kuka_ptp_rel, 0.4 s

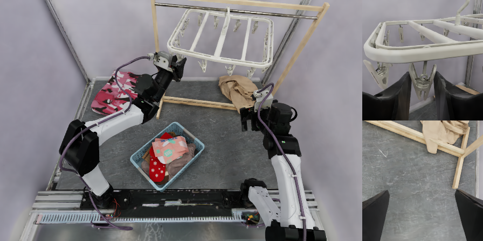R joints -5 44 51 -33 -7 -17, 272 -315 258, 90 5 -43, 16 -96 21, 86. L joints -39 96 75 48 -5 5, 425 -13 427, 75 -49 44, -53 -85 -2, 27. Camera -193 1 891, 57 -2 -82, -1 -100 2

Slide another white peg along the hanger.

L: PTP_REL {A1 0.07, A2 0.01, A3 0.06, A4 -0.21, A5 0.17, A6 0.24}
L: GRIP(24.4)
